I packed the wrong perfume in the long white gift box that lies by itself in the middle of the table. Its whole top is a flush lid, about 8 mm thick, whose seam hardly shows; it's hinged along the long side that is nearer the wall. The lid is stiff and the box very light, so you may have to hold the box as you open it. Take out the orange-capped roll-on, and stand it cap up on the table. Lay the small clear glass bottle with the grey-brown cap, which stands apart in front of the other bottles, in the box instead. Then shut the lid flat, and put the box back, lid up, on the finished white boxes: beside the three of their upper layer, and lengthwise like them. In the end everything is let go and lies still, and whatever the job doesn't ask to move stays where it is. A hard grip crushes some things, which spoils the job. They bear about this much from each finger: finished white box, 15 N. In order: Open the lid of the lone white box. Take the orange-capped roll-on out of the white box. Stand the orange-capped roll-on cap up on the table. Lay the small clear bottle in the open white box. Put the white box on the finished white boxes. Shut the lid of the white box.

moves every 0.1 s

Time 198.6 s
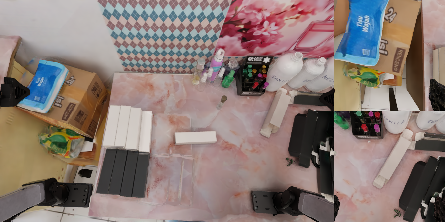C568 R611606302499588547600503497094 L392606310503588547600500495094

R488506497499500500495 L514506498501506499500
R477513494497500500495 L528511496501512498500
R471516492497500500500 L535513494502516498500
R470514489497502500494 L540509494505518497495
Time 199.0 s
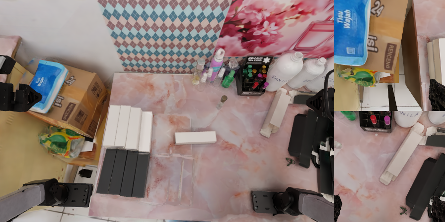C568 R603611301496591542600504501089 L399611308508590544599498485093

R472512489499504499494 L542507494507519497495
R474511489499504499500 L542507495507519496500
R473513489499505499495 L543507496507520496500
R473514490498506499495 L543508497507520496500
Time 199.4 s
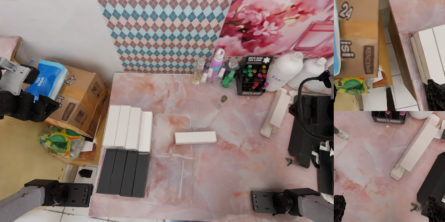C568 R593616298496592538600502503081 L411616306518588544594497467090

R475513491498506500500 L542507497506520496500
R475514491499506500494 L542507497506520495495
R475515491498506499494 L543508497506520495495
R475515490498505499500 L542507496506519495500
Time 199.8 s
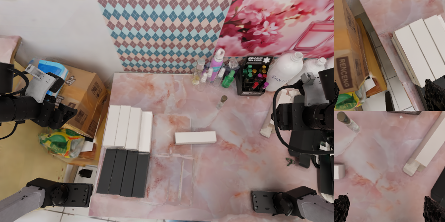C568 R582621295497594534600502504075 L423622304528587540586496450085

R475514491498506499494 L543507495507520495500
R474517492497506499494 L544506495507521494500
R475518492497506499500 L542506495507520494500
R474521493496506499495 L543506495506520494495
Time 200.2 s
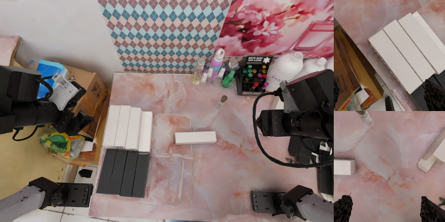C568 R572626292496595532600503504068 L435627302538585536575495434084

R473521493496506498495 L545507495506521494495
R474520493496505498500 L544507496505520494500
R474521493496505498494 L545510496505520494500
R474521492496505498494 L546512496504521494500
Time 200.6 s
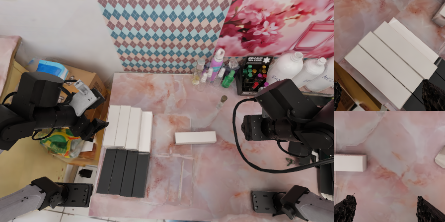C568 R562631289496596527600503504060 L447631300547583531562495421081

R475520492496505498500 L544511495504520494500
R474521491496504498494 L545511495504521494495
R473522491496504497494 L546511494505522494495
R475521491496504497500 L544510494504521494500
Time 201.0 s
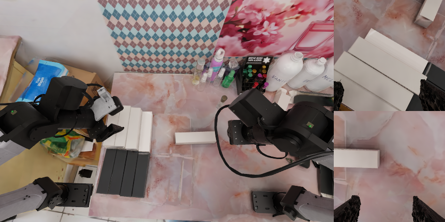C568 R551637287497597523600502504053 L460636298554581523546495411076

R474521491496504497495 L545511493504522494500
R473519492496504498495 L547511493504522494500
R473517492497503499500 L545511492504522494500
R470516492497503499494 L545511491504522494495
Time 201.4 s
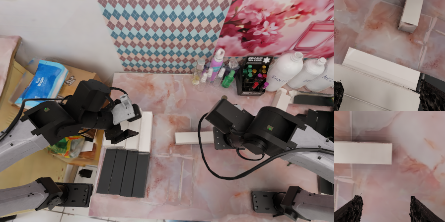C568 R543645284500598519600499504048 L472642297559580514528496404075

R466514491497503500494 L546510492504522493495
R467512492497503501500 L544508492504521493500
R468513491496503501494 L541512494504518493500
R468514491495503501495 L540513497504515492500
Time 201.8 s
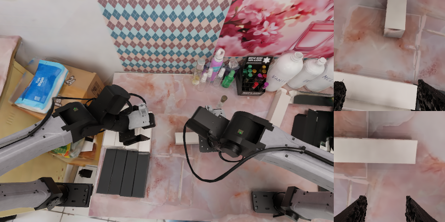C568 R533650283500599516600500503040 L482651294561579504512496401072

R468514490495502500500 L538514499504513492500
R477515494496502500500 L531517499503510493500
R487513498497502500500 L524516498503507493500
R494511501497502500500 L518514497502505494500
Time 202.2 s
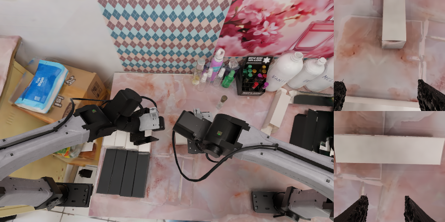C568 R525654282499599514600501503038 L489657295564577503506499400072

R496510502 L515515496501505496500
R498511501497502499500 L513513496500504496500
R499510500498501498500 L511511496500504497500
R501510500498501498500 L509510495500504497500
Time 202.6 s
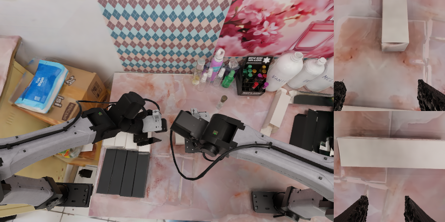C568 R523656283497599514600502503038 L491661295565576503505500400072

R502510500497501498500 L509509495499503498500
R504511499497501497500 L508511494499503498500
R505512499497501496500 L508512493499503498500
R506511499497501496500 L507510493499503499500
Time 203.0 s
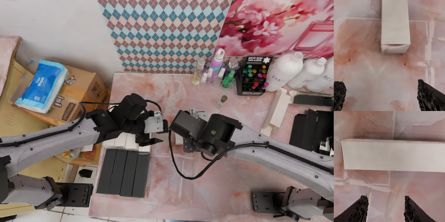C568 R522657283496599514600503504038 L492664295565576503504500400072

R507510498497501496500 L506507494498503499500
R507509498497501496500 L505503495499502499500
R508508498497501496500 L504502496
R508508497497501496500 L504502496
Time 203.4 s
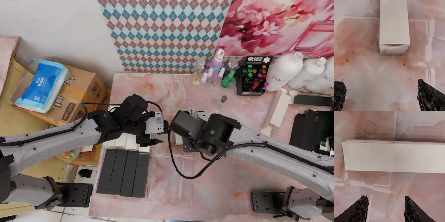C568 R522658284496599515600503504038 L493664295566576503503500400072

R509508497497501496500 L504502496
R508507497497501496500 L503502496
R507506497497501497500 L502502496
R506503497498501497500 L501501497
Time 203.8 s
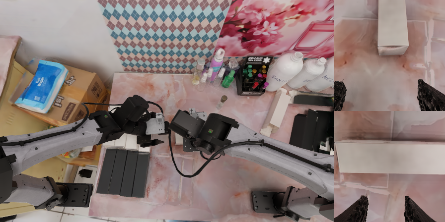C568 R522660284498599513600502503038 L494665294566575502503500400072

R505501497 L501500497
R504500497 L500501498
R503500498 L500501498
R502500499
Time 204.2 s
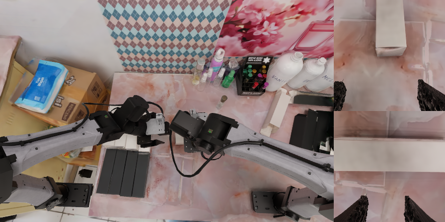C568 R524660283500599512600500503038 L494665294566575501502500400072

hold
hold
hold
R506500499 L505508498499500500482
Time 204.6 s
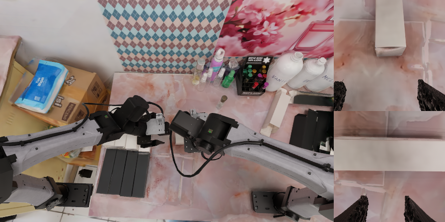C568 R524660283500599512600499503038 L494665294566575501502500400067

R512501499 L510516497499500500482
R517501498 L514523496499499500475
R516495500502499503500 L516524496500498500484
R513488502503498506500 L518519499501497499478
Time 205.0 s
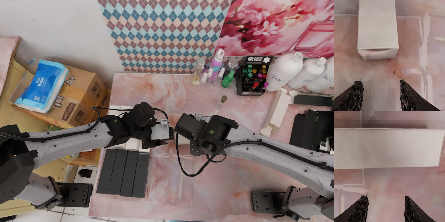C568 R531665280507599508600493501038 L498673290565576497499497400035

R510485504505498508500 L519516503503496499486
R509486504505497508500 L521511507503495497489
R510489503504497508500 L524506509503495496495
R509490504504496507500 L527499512503495494500
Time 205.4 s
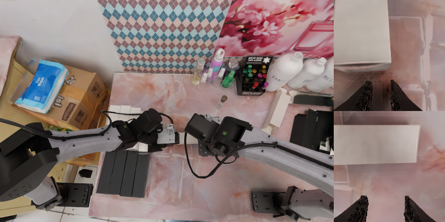C568 R538664280506600508600494500038 L503680288566575496500496400021

R509490504504496507500 L531493514504495492500
R503489505505496507500 L534490515504496491500
R497489505505496507500 L534490513504496491500
R492488506505496507500 L534490513503496491500
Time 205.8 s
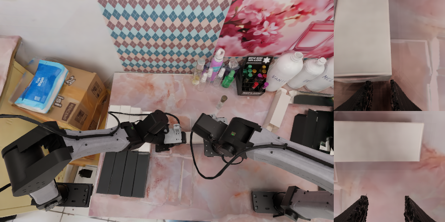C568 R541664279506600508600494501038 L511680289571571498500497400020

R492489506504497507500 L533491512503496491500
R492489505504497507500 L522488512503496493500
R492489505504497507500 L509485511503496495500
R494490505504498506500 L501481511502496496524
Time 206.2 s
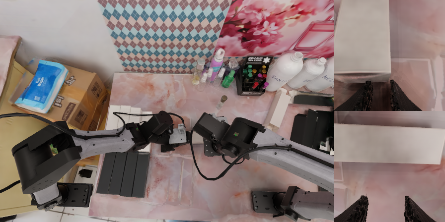C568 R540662280502599510600498503038 L515680289574567498500497400026

R496494503502499503500 L498479510502496495524
R498499502 L496476510503497494512
L497476508503497495500
L498474509503497494524
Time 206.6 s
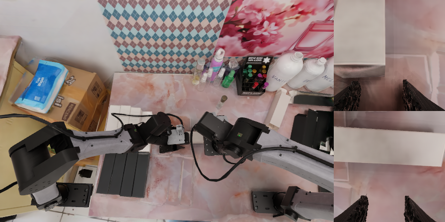C568 R539661281500599512600500503038 L514680288574567498500497400050

L499472511503497494524
L497470511503497493512
L497469512503497492500
L498470512503497493500
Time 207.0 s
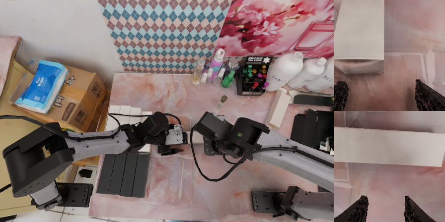C568 R539661281499599512600500503038 L513678288575566499501497400067

L500473511503498494500
L502475511503498494500
L502477511502498494500
L501477511503497495500
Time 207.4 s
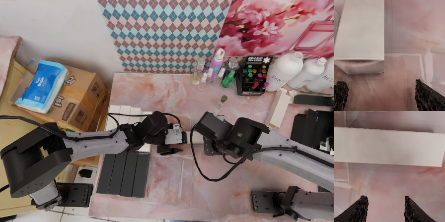C568 R539661281499599512600500503038 L512677288576565498500497400067

L502477511503497495500
L502480510503498495500
L501488507502498497500
L500496504
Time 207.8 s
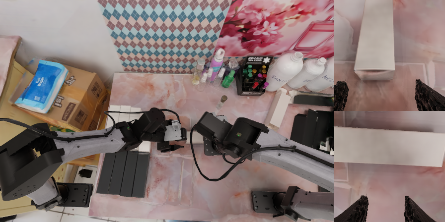C568 R540662281500599511600500503038 L513671291579561501502499400067

hold
hold
hold
R496505499501501501495 L503510503500501500500
R493512498501501501495 L506519506500503499500
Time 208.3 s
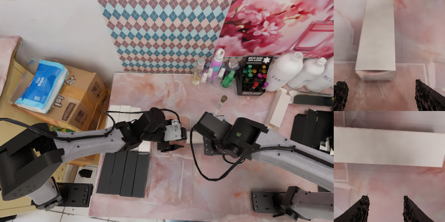C568 R539662281500599512600500503035 L513671291579561502502499400067

R490518497501502501495 L509524507500503499495
R490524495500503500495 L512529505499503500495
R493527493500503499495 L515526502500503500495
R494527493500502499495 L518518502501503498495
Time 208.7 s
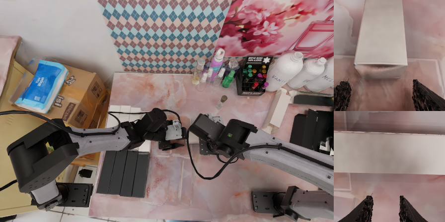C568 R537667282500599512600500501028 L514678293579561501503498400061

R496526495500501500495 L516511501501503498495
R497525497500501500495 L512509501
R499525498500500500495 L509508499
R499526498500500500495 L508508498
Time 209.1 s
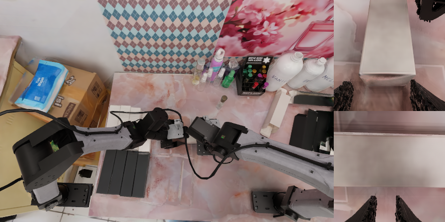C568 R536674282500599511600500500021 L516678294580560502503499400058

R500519497500500500495 L507510498500502500495
R501513496500500500495 L507510498500503501495
R501507496500500500495 L505509497500502501495
R502506495500500500495 L503505496500502501495
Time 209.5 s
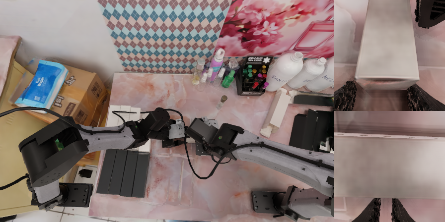C568 R535677283499599512600501500014 L517680294580560501502499400051

R503506494500500499495 L501503496500502500495
R504506494499500499495 L501503497
R503504495500500499495 L500502499
R501502497500500500495 L499502499
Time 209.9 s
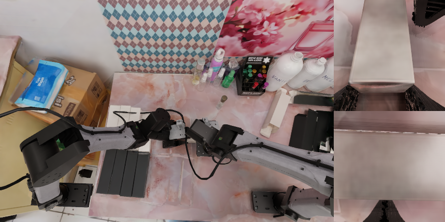C568 R536678282500599512600500500001 L518680293580560500501499400048

R500500498 L499502499
R499499498 L499502499
R499499499 L499502499
L499502499
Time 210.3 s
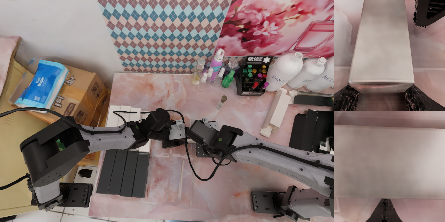C568 R536678281500599512600500500000 L518680293580560500501499400048

L499502499500500501495
L499502499500500501495
L499502499500500501495
L498502500500500501495
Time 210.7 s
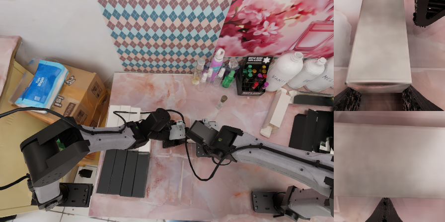C568 R536678281500599511600500500000 L518680293580560500500499400041

L498502500499500501495
L498502500499499501495
L498502500499499501495
L498502500499500501495
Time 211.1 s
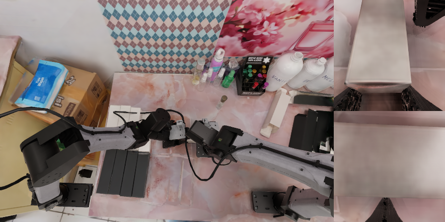C568 R536679281500599511600500500000 L518680293580560500500499400041

R500498507 L498502500500500501508
R500499514 L498502500
R499499520 L498502500
R498498525 L499502500
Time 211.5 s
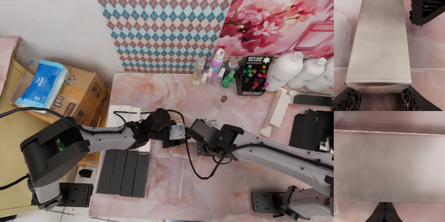C568 R536678283500599512600500499000 L518680293580560500500499400041

R496499521 L499502500
R497501514 L498502500
R497495512 L499502499
R497489513 L499502499
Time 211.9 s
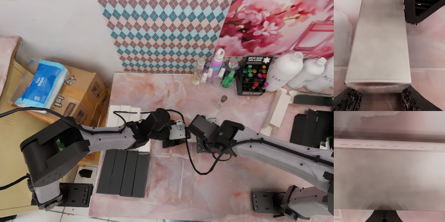C568 R536677284499599511600501499000 L518680294580560500501500400041

R497484514 L499502499
R498481516 L499502499
R499481519 L499502499
R500482522 L499502499
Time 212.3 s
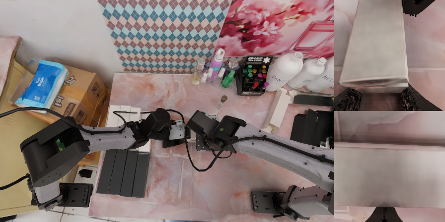C568 R535673286500600510600500499000 L518680294580560500501500400041

R500485526 L499502499
R500488531 L499502499
R500493535503499499500 L499502499
R501499536502499498500 L499502499
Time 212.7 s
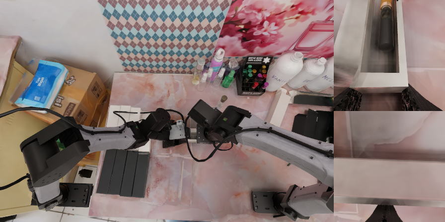C568 R535669292497599511600503498000 L518680294580560500500500400041

R502503533501498497500 L499501499
R503503531501498497500 L499501499
R503502523501498497500 L499501499
R504502516500498497500 L499502499
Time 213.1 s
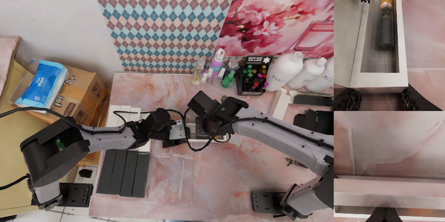C568 R535669298498599510600503499000 L518680294580560500500500400041

R503502515501498497500 L499501498
R503502515502499497500
R503499500502499498500 L499501499
R503496485502500498500
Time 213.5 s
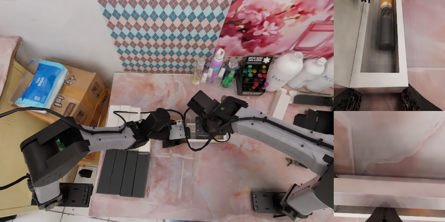C568 R535669298498600510600502500000 L518680294580560500500500400041

R503496483
R504493475503500498511 L500501499499500500514
R501488472503500500511
R502487474504501500535 L500501500499499500507
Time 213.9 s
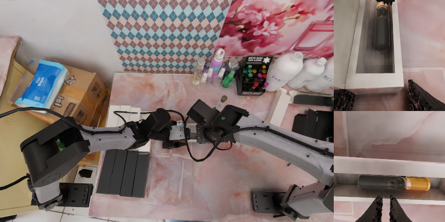C568 R535669290500599510600500502017 L518680293580560499499500400054

R502488479505502500527 L499501502
R504491485505502500540 L493496502
R505492487505502499529 L487490502
R505492489506502500540 L479478502
